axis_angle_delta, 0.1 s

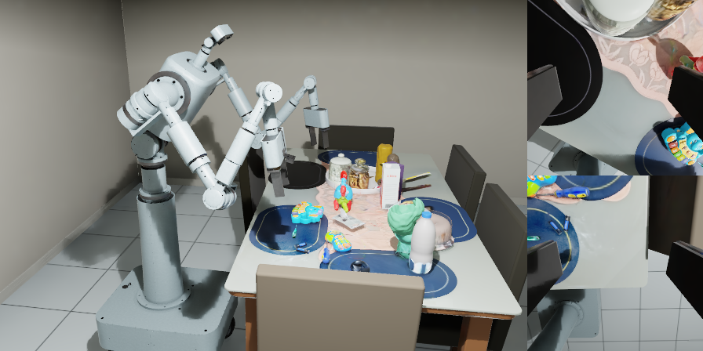R 575 -409 319, 18 1 -98, -2 -100 -2, 88. L 645 418 229, 17 1 -98, 64 -76 11, 87. Base. Camera 757 -1756 853, -17 92 -34, 98 18 0

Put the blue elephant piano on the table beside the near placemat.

left position: 0.0 0.0 0.0; rotation: -0.25 -0.60 -0.76 0.1
base: 0.9 -0.4 0.5
